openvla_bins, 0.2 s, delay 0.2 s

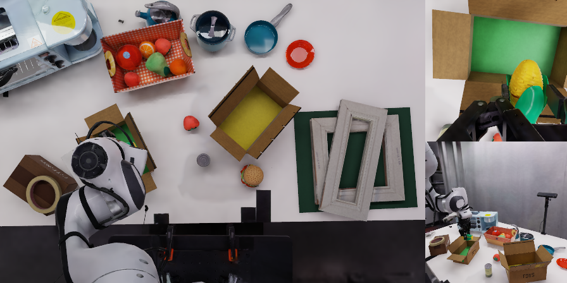R -256 31 989, -7 -1 100, -54 -84 -5, 48. Camera 1165, 2 -6 -100

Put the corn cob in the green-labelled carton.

120 125 149 130 127 132 21
